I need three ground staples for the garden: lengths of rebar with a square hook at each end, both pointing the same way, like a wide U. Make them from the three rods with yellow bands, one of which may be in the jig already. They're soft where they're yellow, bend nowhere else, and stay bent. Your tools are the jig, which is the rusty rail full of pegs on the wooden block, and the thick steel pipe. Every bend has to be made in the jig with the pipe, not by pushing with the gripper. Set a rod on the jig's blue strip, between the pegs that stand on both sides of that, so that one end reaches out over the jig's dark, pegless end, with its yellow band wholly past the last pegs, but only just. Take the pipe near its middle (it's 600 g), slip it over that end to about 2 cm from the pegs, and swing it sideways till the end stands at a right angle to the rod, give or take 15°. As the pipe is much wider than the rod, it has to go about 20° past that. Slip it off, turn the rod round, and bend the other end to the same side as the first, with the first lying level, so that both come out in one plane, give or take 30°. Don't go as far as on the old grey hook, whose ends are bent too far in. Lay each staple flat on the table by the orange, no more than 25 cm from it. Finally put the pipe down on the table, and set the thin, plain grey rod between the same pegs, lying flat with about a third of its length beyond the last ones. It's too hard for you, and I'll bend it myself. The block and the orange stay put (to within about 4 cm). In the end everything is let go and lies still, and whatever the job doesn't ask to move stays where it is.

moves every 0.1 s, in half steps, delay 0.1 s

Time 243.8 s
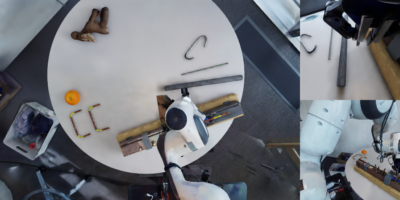C598 R541751218526596504487499599024e544616123

R501516502
R500514500
R500508500
hold
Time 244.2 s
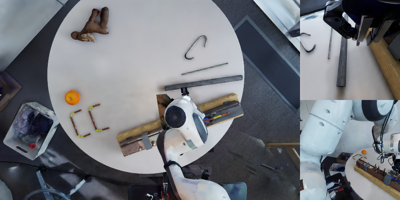C598 R541753218527596503487501599024e544617124

hold
hold
hold
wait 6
R516506512500498500522
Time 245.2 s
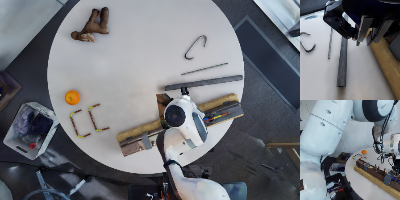C598 R541753219527596503487501599026e544618125

R533512526500498500522
R552522543501498502519
R565534558501496502509
R572544567
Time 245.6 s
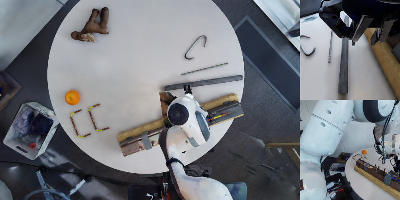C598 R547754222529596503488500599047e545620126

R552540558
R549544561499496504500
R548544563499496504500
R550544564499496504500
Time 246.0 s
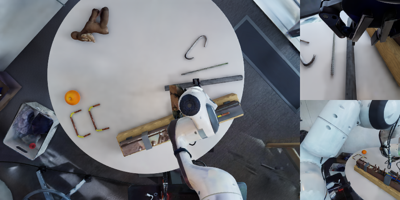C598 R556758229529596504488500599047e548626131

R543540554499496504500
R529548542498496507500
R515552529498496507500
R504554522498496507500
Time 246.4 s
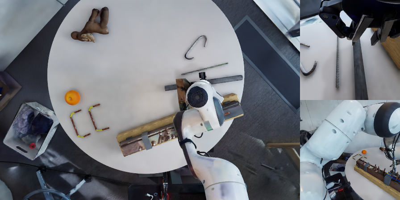C598 R563763234530595504488500599047e550633134

R499548517498496507500
R496542516498496507500
R496536516500496506500
R498534513500496506500
